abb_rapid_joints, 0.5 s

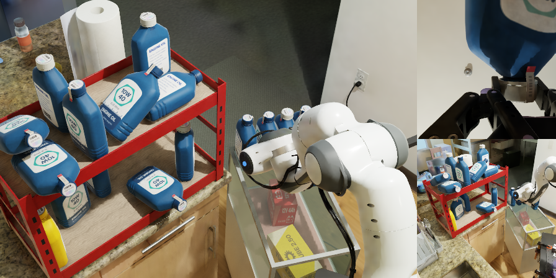R joints -50 37 0 -108 -95 115 143, 277 -645 76, -49 -82 -30, 85 -52 3, 42. Camera 198 617 1315, 24 -65 -72, -94 -35 0
MoveAbsJ [-49.7,37.3,0.3,-107.6,-94.6,114.9,143.4], vmax, fine, tool0;
g_MoveTo 42.1;

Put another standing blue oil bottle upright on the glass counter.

MoveAbsJ [-49.5,37.0,0.3,-106.2,-93.2,112.9,140.0], vmax, fine, tool0;
g_MoveTo 1.7;
